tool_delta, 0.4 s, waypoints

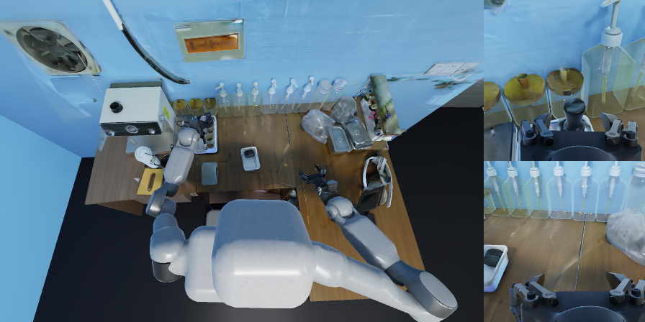R 339 1064 368, -20 58 79, 97 0 24, 89. L -217 1130 713, 15 57 81, 98 0 -19, 74. Camera 1276, 0 94 35, 100 0 0

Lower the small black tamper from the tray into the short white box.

L489498542498499501501
